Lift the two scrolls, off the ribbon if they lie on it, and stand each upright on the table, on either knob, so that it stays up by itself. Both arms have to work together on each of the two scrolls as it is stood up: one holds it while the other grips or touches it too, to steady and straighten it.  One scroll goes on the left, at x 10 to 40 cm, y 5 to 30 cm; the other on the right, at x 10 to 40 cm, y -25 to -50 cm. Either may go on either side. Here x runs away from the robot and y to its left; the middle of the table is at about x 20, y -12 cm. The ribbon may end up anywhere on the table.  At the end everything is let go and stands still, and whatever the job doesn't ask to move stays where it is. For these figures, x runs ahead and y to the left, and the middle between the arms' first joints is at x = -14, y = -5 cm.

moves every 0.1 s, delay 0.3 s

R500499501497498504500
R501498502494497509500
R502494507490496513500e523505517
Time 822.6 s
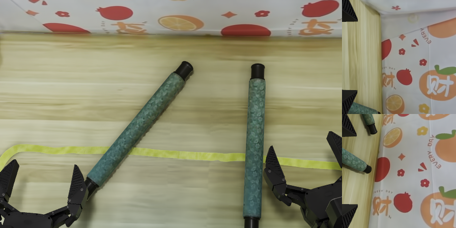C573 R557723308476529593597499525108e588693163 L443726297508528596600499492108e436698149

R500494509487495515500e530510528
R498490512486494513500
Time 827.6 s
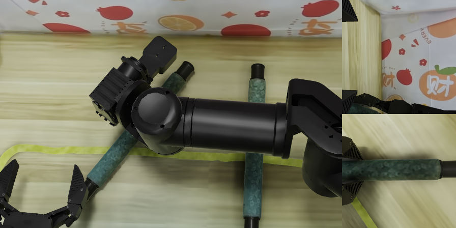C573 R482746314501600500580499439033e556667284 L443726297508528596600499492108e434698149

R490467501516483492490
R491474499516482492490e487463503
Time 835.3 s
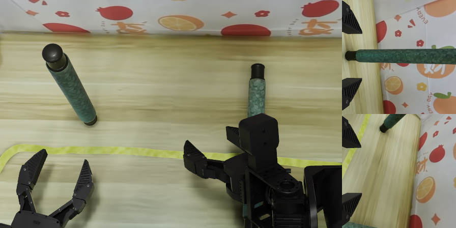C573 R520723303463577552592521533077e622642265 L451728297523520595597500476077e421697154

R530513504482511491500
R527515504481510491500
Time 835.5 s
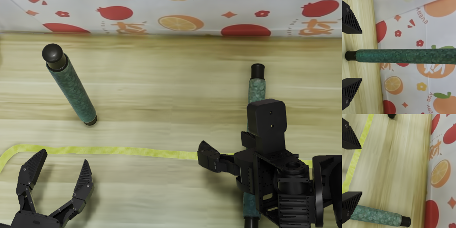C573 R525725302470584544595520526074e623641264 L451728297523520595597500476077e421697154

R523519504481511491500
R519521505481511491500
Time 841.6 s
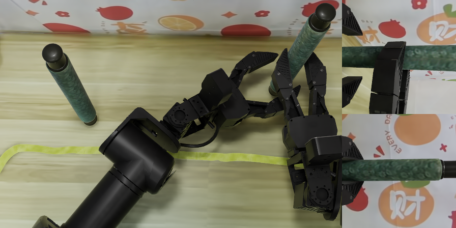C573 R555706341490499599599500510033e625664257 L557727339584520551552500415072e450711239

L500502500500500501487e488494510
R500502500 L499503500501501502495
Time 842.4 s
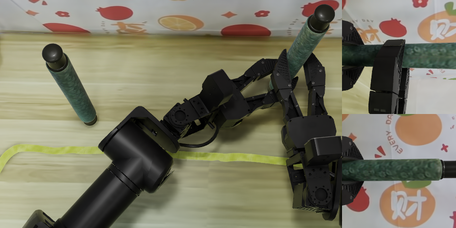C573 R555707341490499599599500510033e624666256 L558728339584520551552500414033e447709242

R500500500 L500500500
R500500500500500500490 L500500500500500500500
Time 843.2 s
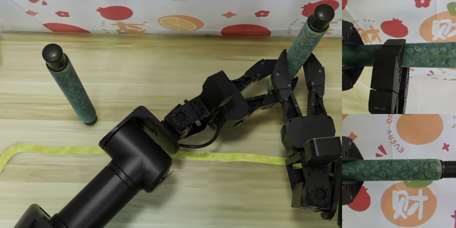C573 R555708342490498599599501510033e624667256 L558729339584520551552501415033e446708243

hold
hold
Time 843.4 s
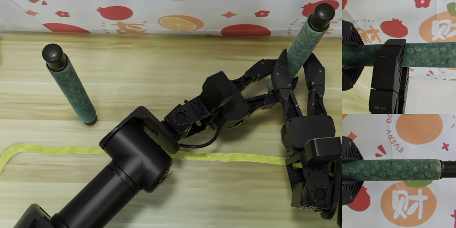C573 R556708342490498599599501510033e624667256 L558729339584520551552501415033e446708243

hold
hold
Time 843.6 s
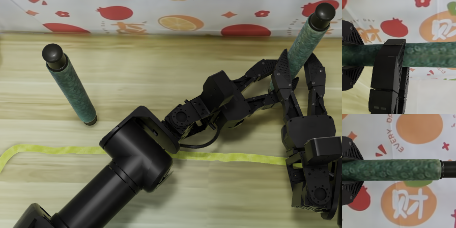C573 R556708342490498599599501510033e624667256 L558729339584520551552501415033e446708243

R500500500501500500514 L499500500501500500514
R500500500501500500513 L499500500501500500512
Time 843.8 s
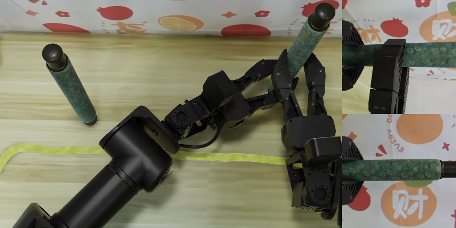C573 R556708342490498599599501510033e624667256 L558729339584520551552501415033e446708243

R501501499500500500528 L499501500500500500526
R501501499500500500521 L499501501500500500520
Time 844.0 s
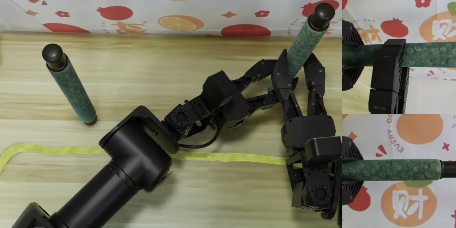C573 R555708342489498599599501511034e624667256 L558729339584520551552501415036e446708243

R501501494500501500518 L494500496500500499518e487496504
R501501488500502500509 L489498492500500499509e479497501
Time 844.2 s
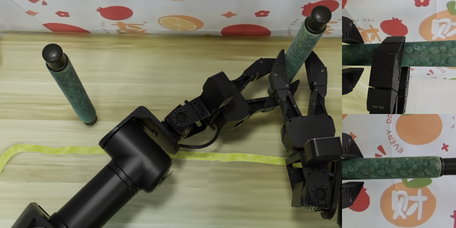C573 R555708342490497599599501511048e624667256 L558729339584520551552501415049e446708243

R501502480499502500513 L481499486501500501513
R503502474499503500510e508506485 L478495480500500500510
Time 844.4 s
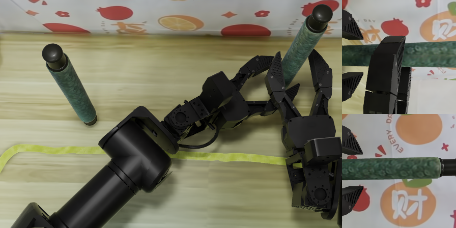C573 R556708341490497599600501510062e624667256 L557728338584519551552500415062e444708244

R503502472498503499515e508507482 L475497478500500500515
R504503472498503500510 L475494479500500500511
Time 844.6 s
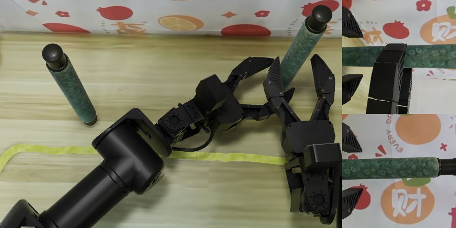C573 R556707338492497600600501508066e624668255 L554728337584519551552501415066e440707243

R503501480499502500510 L481495485500500500510
R502502486499502500506 L487496490501500499506
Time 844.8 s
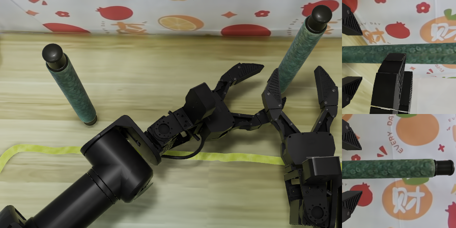C573 R556708332494499600600500506076e626669252 L548728331584519551552501415076e432708239

R501500493 L494498495
R500501497e502503494 L498499499
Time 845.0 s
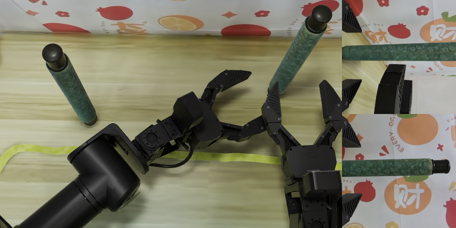C573 R557708327496499600600500504082e627669250 L544727328584520551552501415083e427708237

Re502503494 L500498501
L499498501
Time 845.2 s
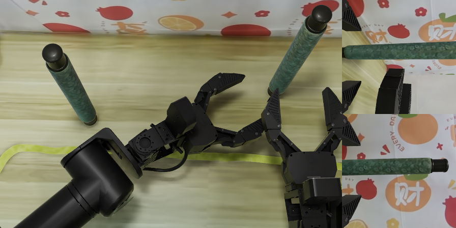C573 R557708325497499600600500503085e627670249 L542727326584519551552501415086e426708235

L499498501
L499498501
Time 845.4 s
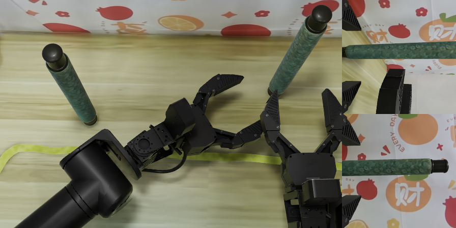C573 R557708325497500600600501503086e627670249 L542727326584519551552501414086e425708235

hold
hold
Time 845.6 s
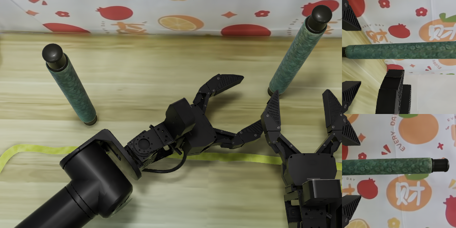C573 R557708325497500600600501503086e627670248 L542727326584519551552501414086e425708235

hold
hold
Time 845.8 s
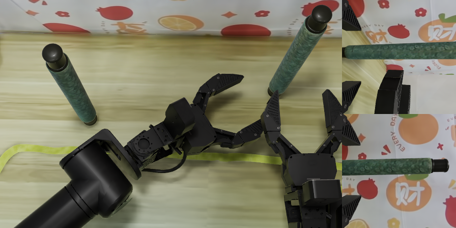C573 R557708325497500600600500503086e627670248 L542727326584519551552501415086e425708235

hold
hold
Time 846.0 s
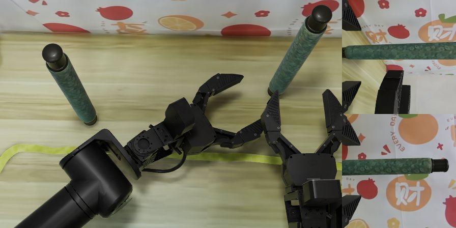C573 R557708325497499600600501503086e627670248 L542727326584519551552501415086e425708235

hold
hold
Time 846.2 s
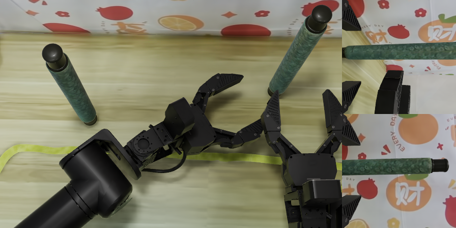C573 R557708325497499600600500503086e627670248 L542727326584519551552501415086e425708235

hold
hold
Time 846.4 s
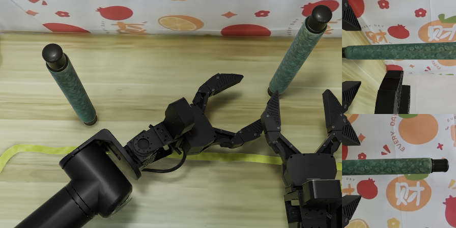C573 R557708325497499600600500503086e627670248 L542727326584519551552501415086e425708235

hold
hold
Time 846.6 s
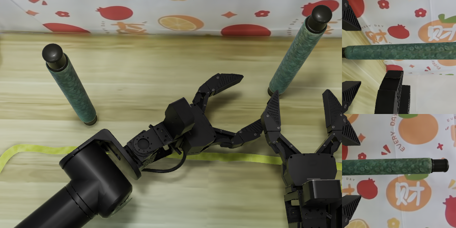C573 R557708325497499600600500503086e627670248 L542727326584519551552501415086e425708235

hold
hold
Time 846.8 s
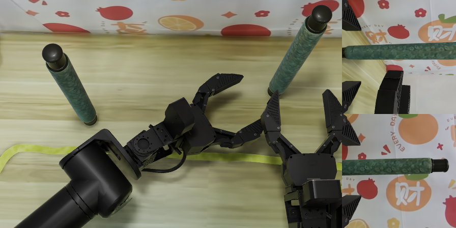C573 R557708325497499600600500503086e627670248 L542727326584519551552501415086e425708235

done
